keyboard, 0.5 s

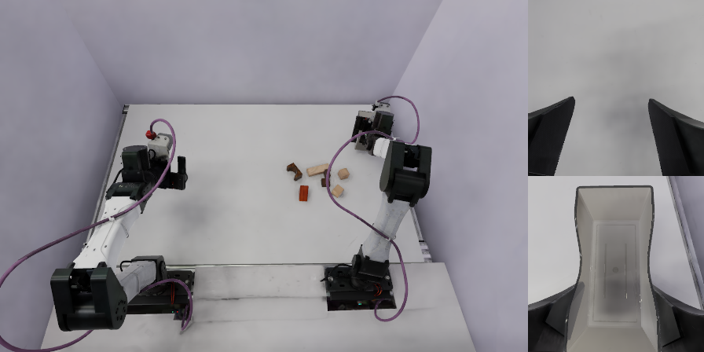R 431 885 726, 18 56 81, 98 -4 -20, 79. L -273 786 477, 19 61 77, 98 -5 -20, 91. Camera 940, 2 86 52, 100 -3 0

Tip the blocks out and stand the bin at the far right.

R> d1 f13 w2 x40
